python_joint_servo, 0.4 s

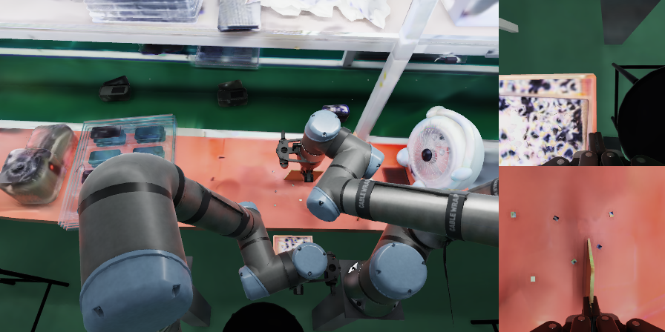R joints -34 -75 -140 -48 80 -36, 340 -124 102, 20 0 -98, 98 2 20, 3. L joints -159 -103 -140 -25 98 20, 44 -92 -24, 14 0 -99, -99 0 -14, 2. Camera -196 24 954, 54 3 -84, 3 -100 -2
right.servo_j([-0.593, -1.312, -2.449, -0.834, 1.401, -0.634])
right.gripper.move(0.003)
left.servo_j([-2.783, -1.796, -2.441, -0.429, 1.706, 0.353])
left.gripper.move(0.002)

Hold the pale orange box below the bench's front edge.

right.servo_j([-0.592, -1.320, -2.455, -0.820, 1.401, -0.632])
right.gripper.move(0.001)
left.servo_j([-2.726, -1.903, -2.441, -0.315, 1.705, 0.410])
